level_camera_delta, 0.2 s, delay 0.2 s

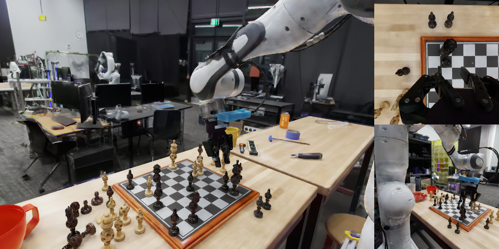R 139 305 660, 23 94 -25, -74 0 -67, 43. Camera 420, 1 25 97, 100 -4 0

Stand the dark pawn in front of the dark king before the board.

R511546488500500500499
